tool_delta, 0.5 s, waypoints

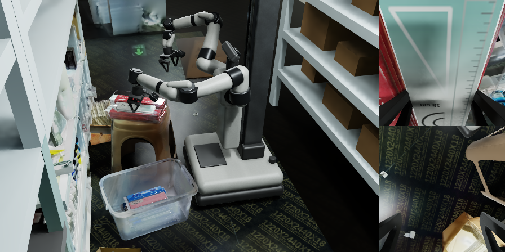R -110 1004 2096, 15 98 -10, -52 -1 -86, 89. L -278 1030 1678, -17 98 5, -18 1 -98, 61. Base. Camera 1542, 0 56 83, 100 0 0

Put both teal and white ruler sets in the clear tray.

R500500500500500500499 L499500499500500500515 B500500500
